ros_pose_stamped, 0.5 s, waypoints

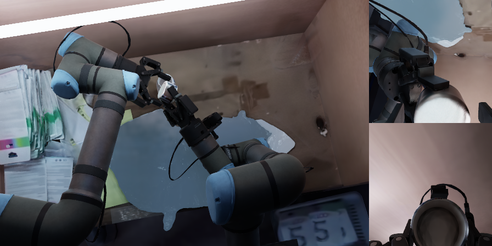R 585 -26 284, 87 43 22, 0 45 -89, 60. L 589 -25 282, -46 -79 -40, 89 -41 -21, 87. Camera 224 -18 1405, 23 -4 -97, -17 -99 0
right_pose: {position: {x: 0.5853, y: -0.0264, z: 0.2841}, orientation: {x: -0.451, y: 0.431, z: -0.267, w: 0.734}}
right_gripper: {position: 0.0603}
left_pose: {position: {x: 0.5890, y: -0.0248, z: 0.2821}, orientation: {x: 0.671, y: 0.499, z: -0.504, w: 0.215}}
left_gripper: {position: 0.0868}

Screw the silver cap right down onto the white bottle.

right_pose: {position: {x: 0.5847, y: -0.0262, z: 0.2849}, orientation: {x: -0.451, y: 0.430, z: -0.268, w: 0.735}}
right_gripper: {position: 0.0198}
left_pose: {position: {x: 0.5891, y: -0.0242, z: 0.2839}, orientation: {x: 0.671, y: 0.498, z: -0.503, w: 0.220}}
left_gripper: {position: 0.0217}
